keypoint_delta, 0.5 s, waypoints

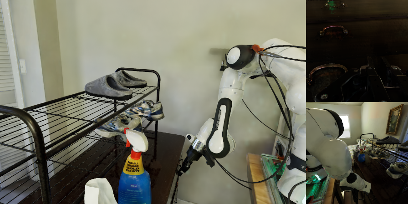R 173 628 847, -46 89 1, -29 -13 -95, 18. Camera 529, 1 27 96, 100 -4 0

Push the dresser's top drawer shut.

R485508503496498499496498499
